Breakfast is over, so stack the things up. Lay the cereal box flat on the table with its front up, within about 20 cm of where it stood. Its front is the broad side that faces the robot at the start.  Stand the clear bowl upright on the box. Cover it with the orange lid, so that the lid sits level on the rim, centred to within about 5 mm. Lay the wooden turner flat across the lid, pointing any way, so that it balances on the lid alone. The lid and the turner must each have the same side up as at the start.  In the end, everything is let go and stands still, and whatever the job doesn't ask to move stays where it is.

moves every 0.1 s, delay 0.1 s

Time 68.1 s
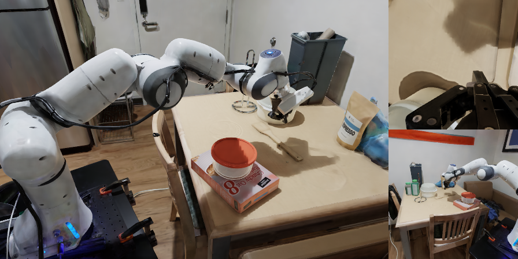C534 R600650483538590519418543462000e474570411

R502521513
R500518512500499498500
R499516511
R498516510
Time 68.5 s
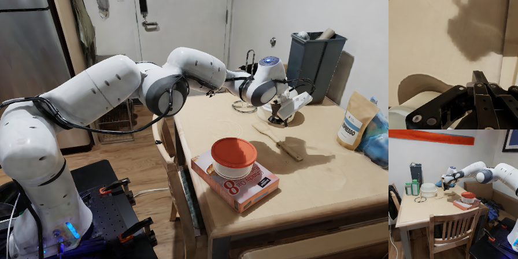C534 R601655484540589520419545463000e475576412

R497516510
R497516509
R496516509
R496513509
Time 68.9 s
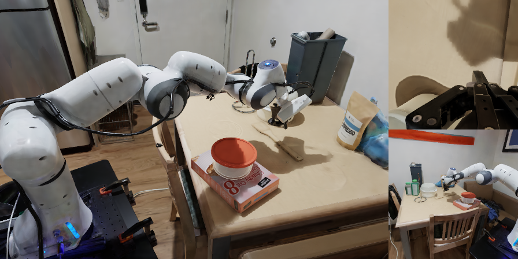C534 R602658484541589520419545463000e475578412

R496510509
R496508509
R496507509
R496507509
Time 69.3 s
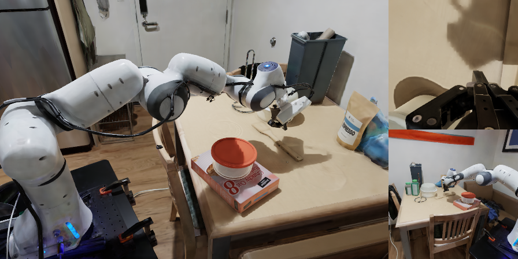C534 R602659484541589520419546463000e475579412

R495507508
R495507507
R497505505
R499502502
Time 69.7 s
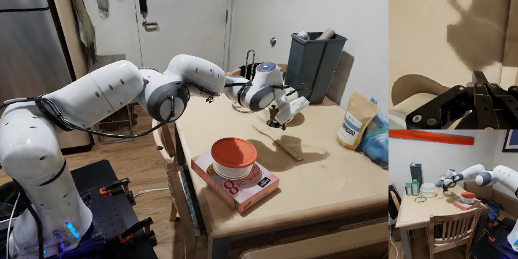C534 R601660486541589520419546462000e475581412

hold
R501499497
R500499497
R500499497
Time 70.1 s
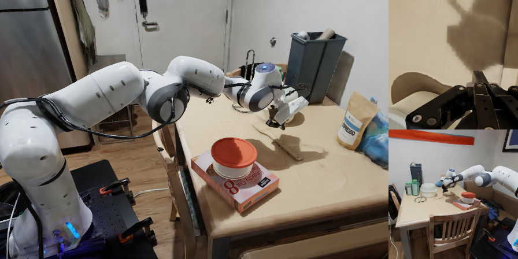C534 R601661487541589520420546462000e475582413

R499500497
R499500498
hold
hold
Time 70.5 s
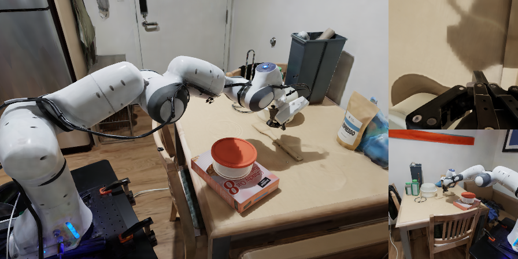C534 R601661486541589520419545462000e475582413

hold
R498508500500501500500
R497515499500502499500
R496522499
R496527499
R498524500
R499520500
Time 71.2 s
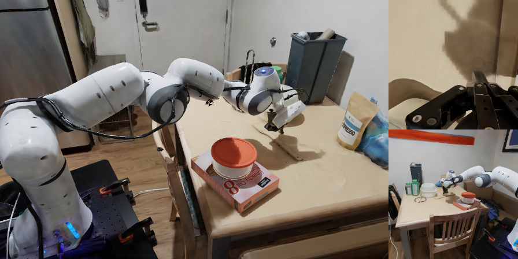C534 R599667486540590518418544463000e475583413

R500513501
R500508501
R499504501500500500500
R497502500500500501500
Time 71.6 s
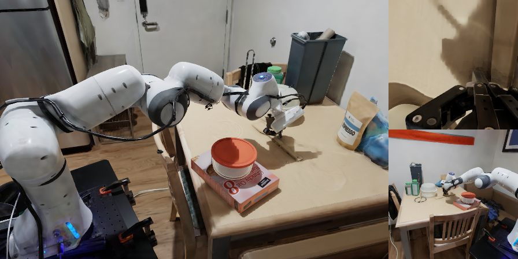C534 R599671485540590518418544463000e475585413

R493501498499500504500
R489501496497500507500
R482502493496500510500
R477501491495499513500
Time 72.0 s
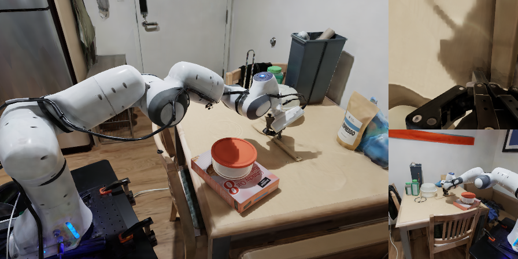C534 R597671484537592516416540462000e475585413

R474500491495499514500
R471500491495499515500
R470500492496499515500
R470500493496499514500
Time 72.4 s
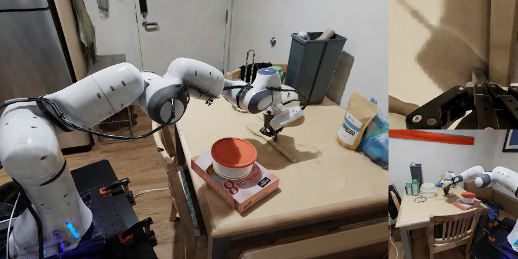C534 R591671480526596509412528461000e475583413

R471500493497498514500
R472500494498498513500
R476500496499498511500
R479500497500498510500
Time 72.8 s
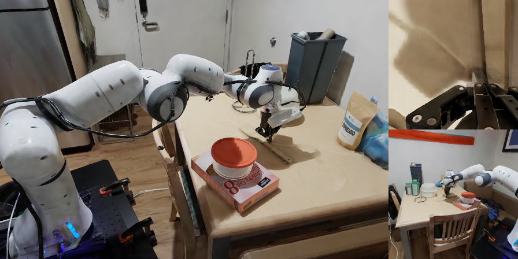C534 R583672477514599502409514460000e475581413

R484496500501498507500
R489493502502498506500
R492484503503498505540
R493476504503498504540
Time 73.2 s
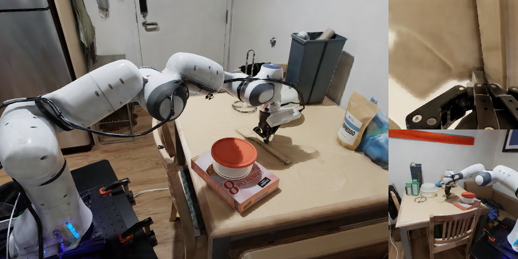C534 R581671476510600500409509460001e475580413

R490472503503498506540
R485471501502498507537
R483476500502498508529
R482482500502498507520
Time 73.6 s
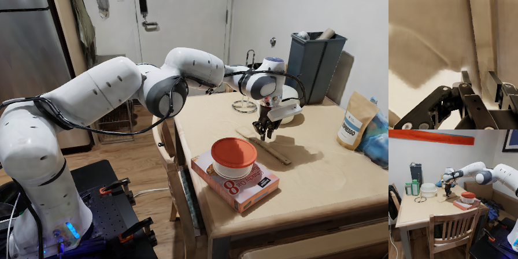C534 R579665475507600499408506460033e474577413

R485489501502498506511
R487495502503498505500
R490498504503498504500
R491499504504498504500
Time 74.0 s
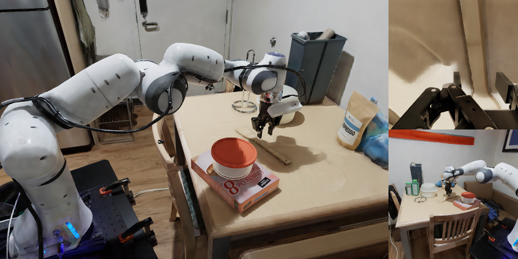C534 R577661473504600497408502461049e474575413

R492498505504498503500
R492498505504498503500
R494497504504498502500
R496497503503498501500
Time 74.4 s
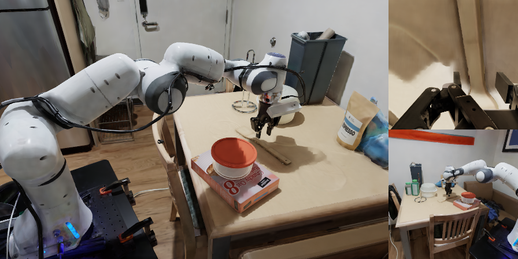C534 R576662474501600499408501460049e474574412

R499498502
hold
hold
R502502501
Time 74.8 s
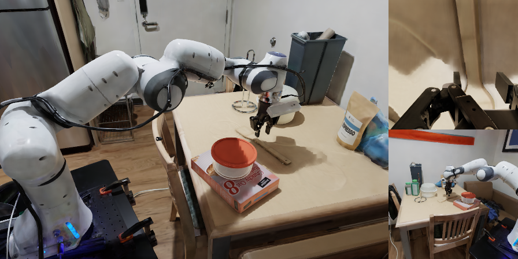C534 R575661474500600501409501459049e474571412

R502502501
R502501500
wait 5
R501509499499495500500
R501516499499491501500
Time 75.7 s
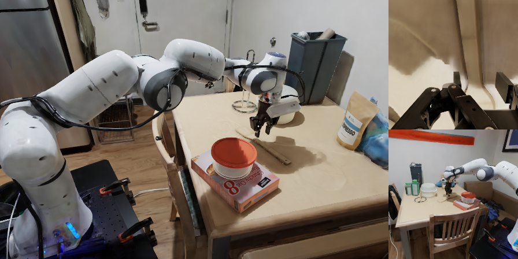C534 R575661475501600501409501458049e474571412

R501517499499491501500
R502520499499491501500
R503518500499491500500
R504514501500492500500
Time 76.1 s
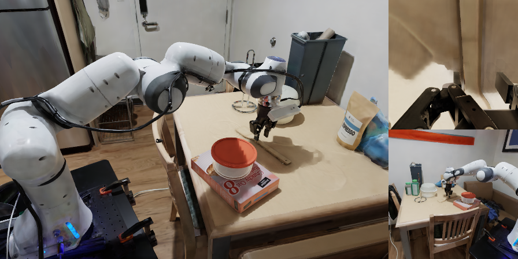C534 R574666474499600500414499450049e474573412

R504512501500495499500
R505511501500496499500
R505510500
R505510500
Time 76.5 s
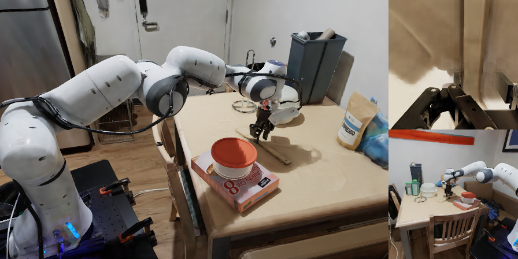C534 R574669474498600501416499446049e475575412

R505510500
R505509501
R505509501
R505506501
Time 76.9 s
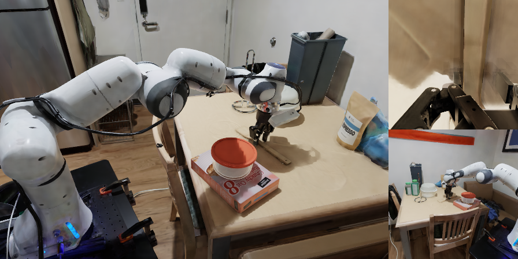C534 R573671473498600501416499445049e475576412

R506505501
R506503501
R506502501
R505502501
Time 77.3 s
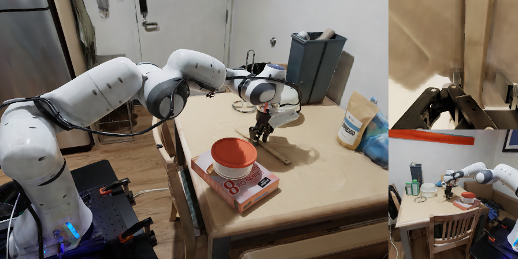C534 R574671474498600501416499445049e475577412

R505503500
R504503500499500499460
R503503499499500499460
R501501499499500500460
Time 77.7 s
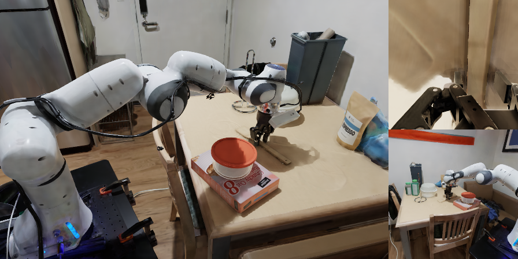C534 R575672474500600501417500445037e475579412

R499501499499500500463
R498502499499501501471
R497502499499501501472
R498502499499501501472
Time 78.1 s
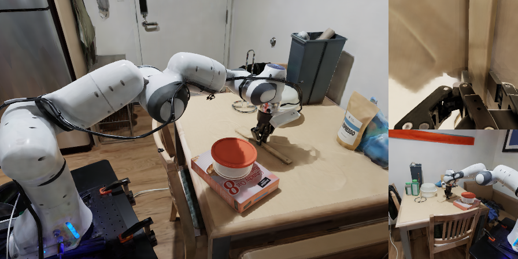C534 R575672474500600500417500445028e475580412

R498502499499501501473
R498502499
R498502499
R498502499
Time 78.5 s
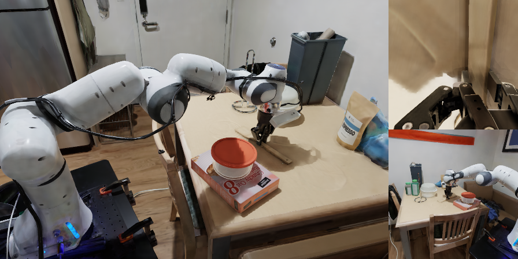C534 R575672474500600500417500445028e475581412

R498502499
R498502499
R498502500
R498502500
R498502500e499495500
R498502500e499495500
R498502500
R498502500
R498502500
R498502500
R498502500
R498502500
R498502500
R498502500
R498486500
R498470500
R498446500
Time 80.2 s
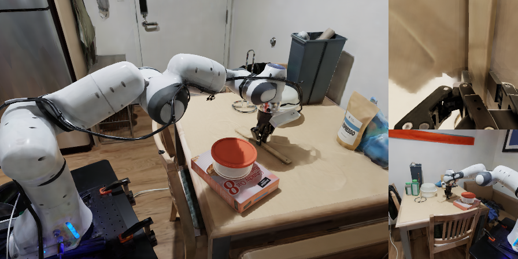C534 R575671474499600500416499446028e475580412

R501423501
R503429500
R501421498
R499419495
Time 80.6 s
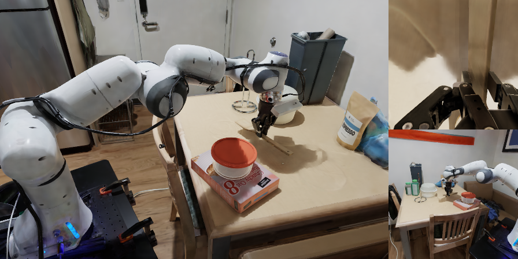C534 R574658474498600499416498445028e475574412

R488425483
R486441481
R475447466
R469462459
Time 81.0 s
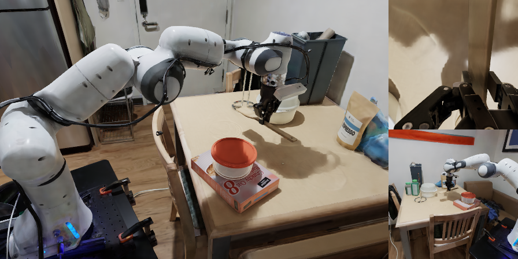C534 R573641471498600498416498446028e472560409

R464472454
R459479451
R464483460503498498490
R463484461503498498490
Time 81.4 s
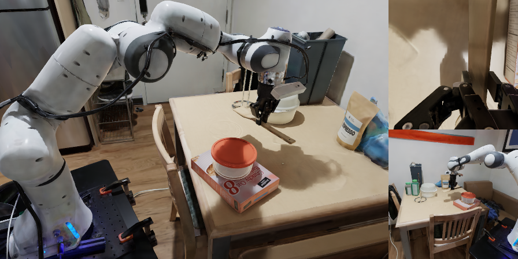C534 R567638461498600497415497447028e467546404

R463483460503498498490
R462483458503498497490
R469482465504498497490
R468482464504498497490
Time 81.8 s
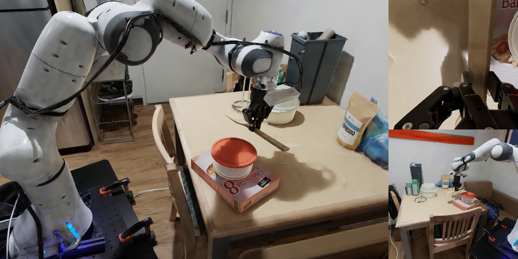C534 R558638451497600496416495446028e461534398

R468482462504499497490
R466482460504499496490
R472482467505499496490
R471482466505499496490
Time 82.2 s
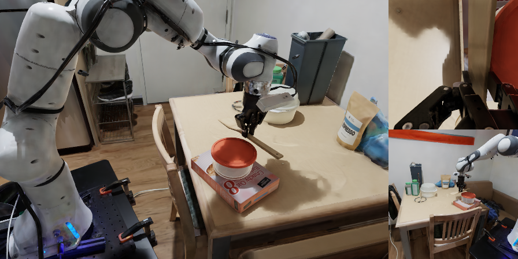C534 R550638441496600496416495446028e454526393

R471483466505499496490
R474484469505499496490
R476486472505499496490
R480487476505499496490
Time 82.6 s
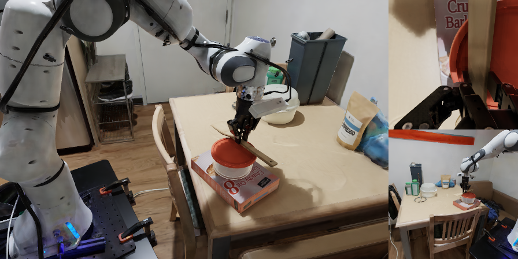C534 R542638430496600495416494446028e448519388

R484488481505499496490
R487490485505500496490
R491492488506500496490
R494492491506500496490
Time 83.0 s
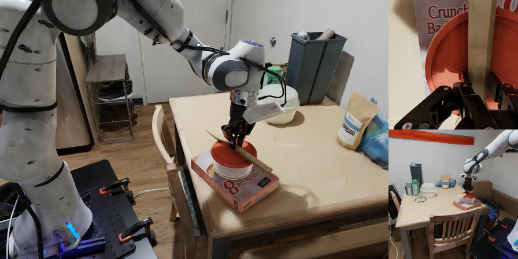C534 R538639426496600495416494446028e444517386

R497490494506500496490
R498491495505499496490
R499494496504499496490
R499495496504499496490
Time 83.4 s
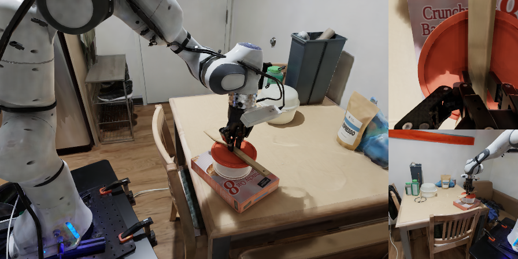C534 R536640425497600496416495446028e443516385

R499497496504499497490
R499499496504499497490
R499499496504499497490
R499499496504499497490
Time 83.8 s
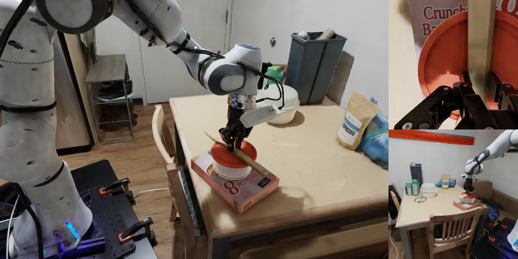C534 R537640425497600497416496446028e443516385

R499498496504500497490
R499498496504500498490
R499498496504500498490
R499498496504500498490
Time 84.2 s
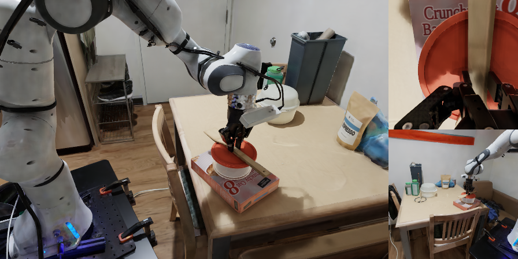C534 R537640424498600498416497446028e442516385

R498498496503500498490
R498498497
R498498497
R499498498
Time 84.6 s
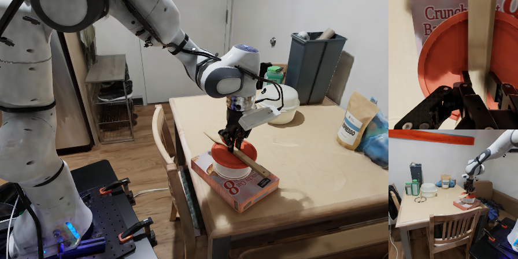C534 R536640424500600500416500445028e442515384

R500498499
R500498500
R501498501
R501498501
R501498501
R501498501
R501498501
R501498501
R501498501
R501498501
R501498501500499500527
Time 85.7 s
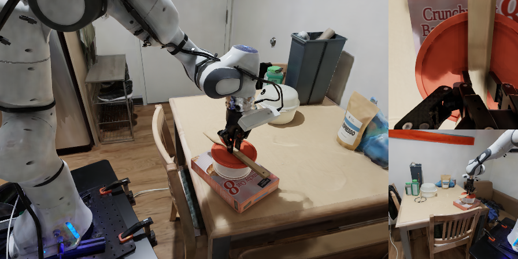C534 R536640423500600500416500446028e441515384

R501498501500499500527
R501496501500500500527
R501495501500500500520
R502487501500500500511
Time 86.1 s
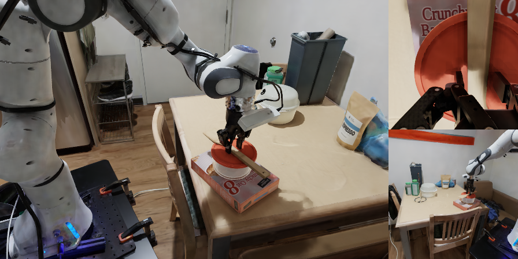C534 R536640423500600500416500445048e441515384

R502480502
R501467501
R499457501
R493448498
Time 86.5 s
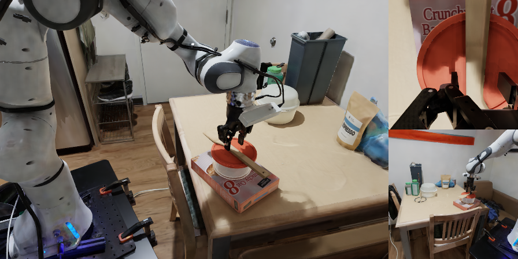C534 R536635423499600500416499445054e439514383

R487442496
R483445495
R481450495
R482460495
